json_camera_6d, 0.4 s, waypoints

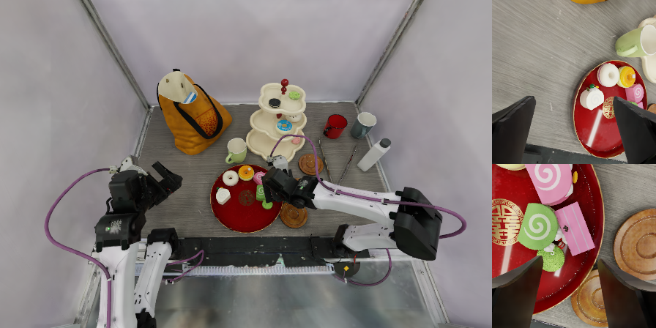R 114 106 821, -17 -11 98, 96 -24 14, 60. L -259 68 702, 0 -40 92, 79 -56 -24, 86. Camera 854, -2 -50 -87
{"right": {"position": [0.114, 0.106, 0.821], "rotation": [-0.222, -0.964, -0.147, 0.961, -0.242, 0.135], "gripper": 0.060}, "left": {"position": [-0.259, 0.068, 0.702], "rotation": [-0.610, -0.726, -0.316, 0.792, -0.560, -0.243], "gripper": 0.086}}

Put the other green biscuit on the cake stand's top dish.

{"right": {"position": [0.094, 0.125, 0.802], "rotation": [-0.062, -0.992, -0.106, 0.998, -0.063, 0.010], "gripper": 0.061}, "left": {"position": [-0.259, 0.068, 0.702], "rotation": [-0.609, -0.727, -0.316, 0.793, -0.558, -0.244], "gripper": 0.086}}
